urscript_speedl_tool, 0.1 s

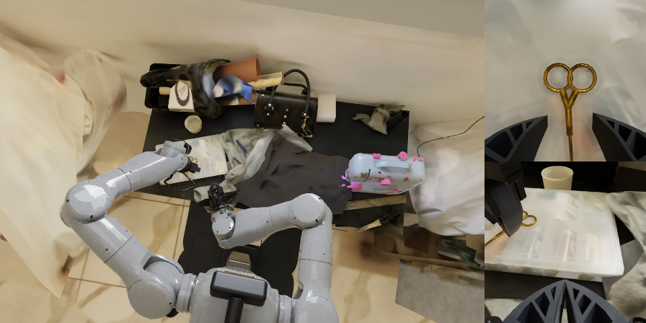R -118 1165 179, -24 58 78, 96 0 29, 0. L -237 1188 263, 4 100 9, 94 -1 -34, 49. Camera 1248, 0 97 24, 100 0 0

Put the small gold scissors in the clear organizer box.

speedl(in_tool([0.000, 0.000, 0.000, 0.00, 0.00, 0.00]), a=5) # right
rq_move(255) # right
speedl(in_tool([0.000, -0.002, 0.010, 0.00, 0.00, 0.00]), a=5) # left
rq_move(114) # left
